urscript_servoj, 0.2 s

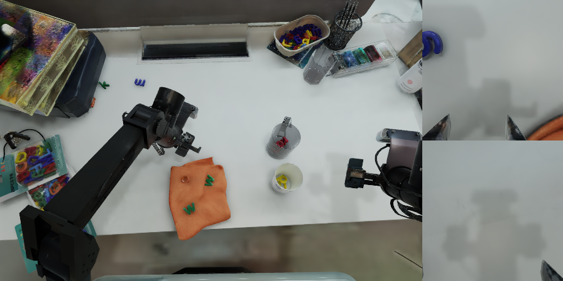R joints -11 70 64 -53 -1 -1, 298 -360 168, 49 -9 -87, -19 -98 0, 88. L joints -24 127 108 -55 0 6, 441 88 50, 21 -13 -97, -52 -85 0, 42. Camera 158 11 755, 37 -3 -93, -6 -100 0
servoj([-0.1977, 1.2149, 1.1231, -0.9323, -0.0188, -0.0117]) # right
rq_move(1) # right
servoj([-0.4116, 2.2173, 1.8823, -0.9644, 0.0022, 0.1110]) # left
rq_move(132) # left

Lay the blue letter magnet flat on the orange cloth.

servoj([-0.3712, 2.3201, 2.0476, -1.0018, -0.0119, 0.0239]) # left
rq_move(130) # left
